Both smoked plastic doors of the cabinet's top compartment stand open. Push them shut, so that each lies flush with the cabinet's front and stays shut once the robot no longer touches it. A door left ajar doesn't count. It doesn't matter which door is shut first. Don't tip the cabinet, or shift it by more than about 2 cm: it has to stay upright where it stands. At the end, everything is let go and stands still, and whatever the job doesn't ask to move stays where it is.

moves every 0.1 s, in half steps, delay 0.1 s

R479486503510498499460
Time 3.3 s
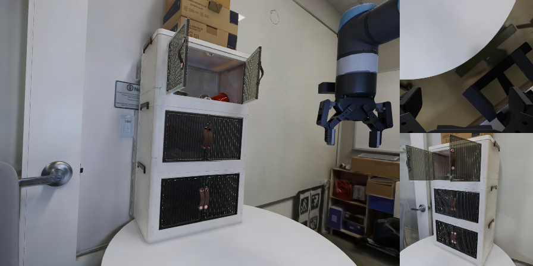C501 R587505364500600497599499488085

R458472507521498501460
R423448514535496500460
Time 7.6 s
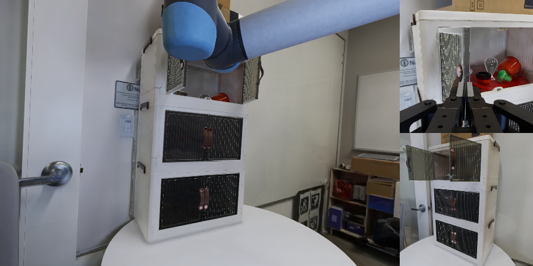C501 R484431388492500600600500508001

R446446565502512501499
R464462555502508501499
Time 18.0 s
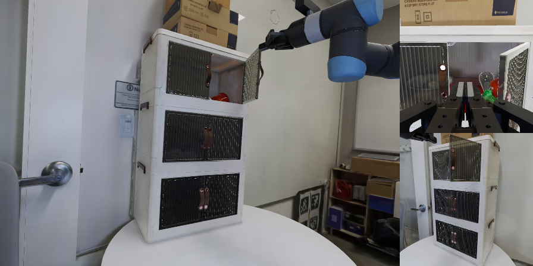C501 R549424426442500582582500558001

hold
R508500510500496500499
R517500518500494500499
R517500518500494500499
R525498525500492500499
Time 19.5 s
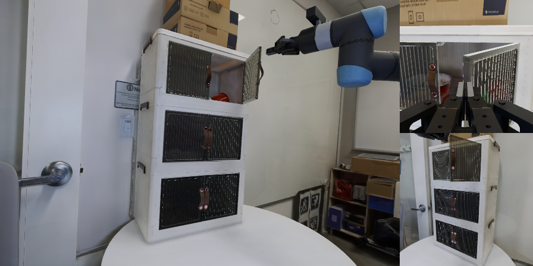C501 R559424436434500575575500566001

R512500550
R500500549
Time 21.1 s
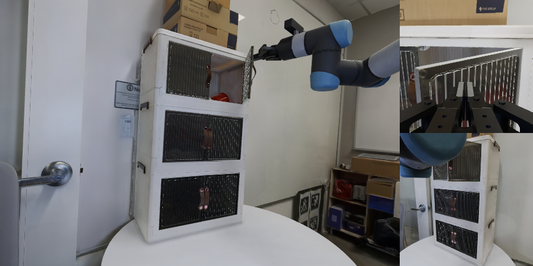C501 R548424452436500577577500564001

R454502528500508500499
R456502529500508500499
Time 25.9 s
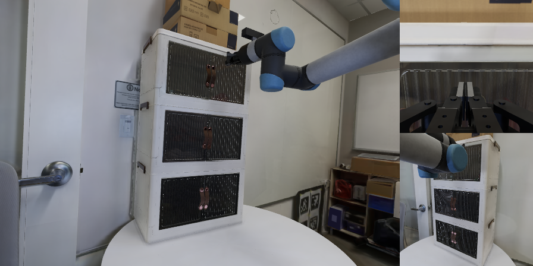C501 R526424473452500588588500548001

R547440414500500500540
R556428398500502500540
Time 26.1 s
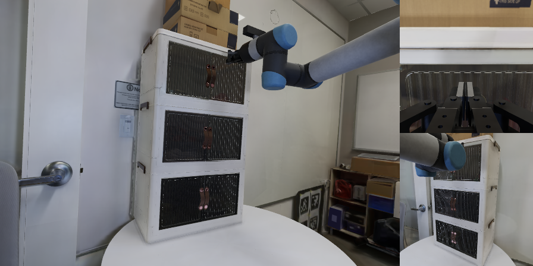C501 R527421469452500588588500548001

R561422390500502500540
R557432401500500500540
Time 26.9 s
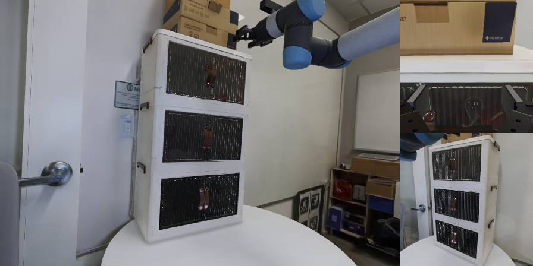C501 R536410453452500588588500548081

R506496494
R505498496
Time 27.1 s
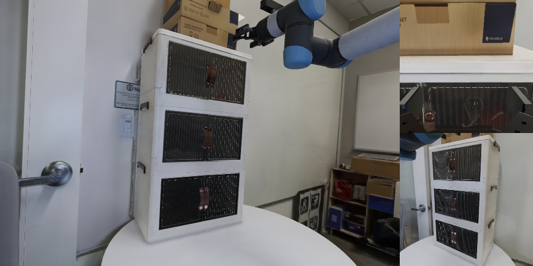C501 R536410453452500588588500548085

R504498498
hold
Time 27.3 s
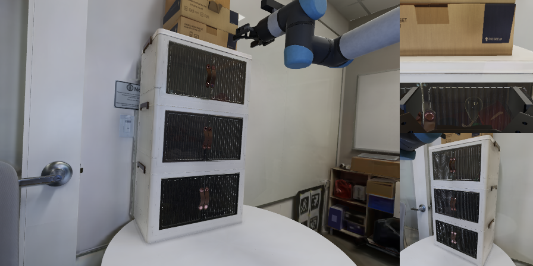C501 R536410452452500588588500548085

hold
hold
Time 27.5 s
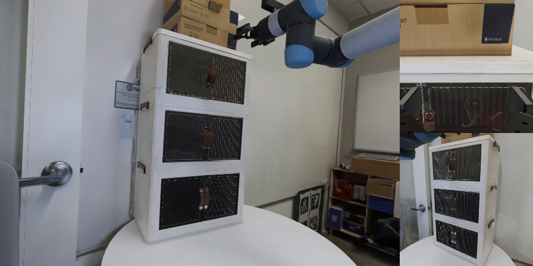C501 R537409452452500588588500548085

hold
hold
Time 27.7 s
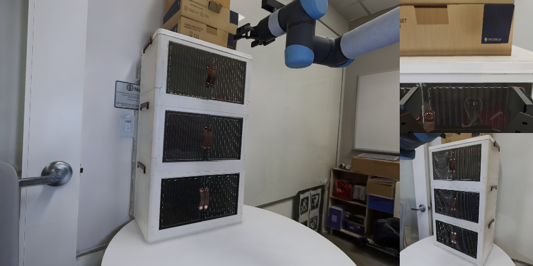C501 R537409452452500588588500548085

hold
hold
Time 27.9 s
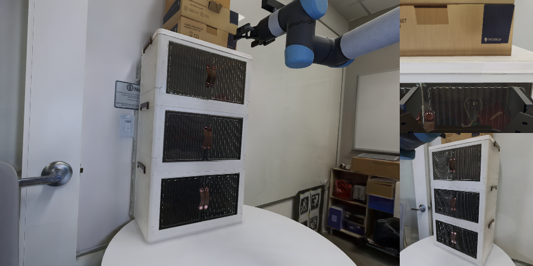C501 R537409452452500588588500548085

hold
hold
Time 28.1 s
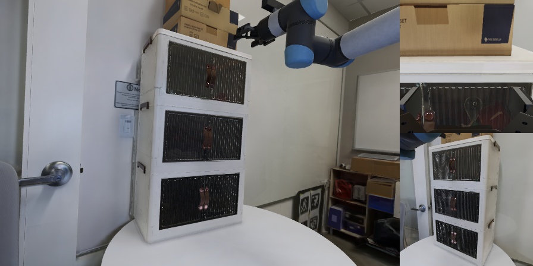C501 R537409452452500588588500548085

hold
hold
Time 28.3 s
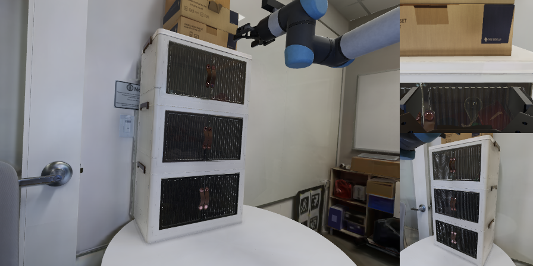C501 R537409452452500588588500548085

hold
hold
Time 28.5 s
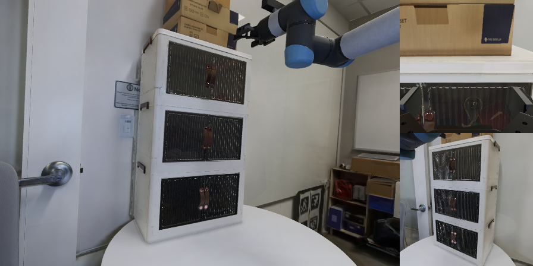C501 R537410452452500588588500548085

done
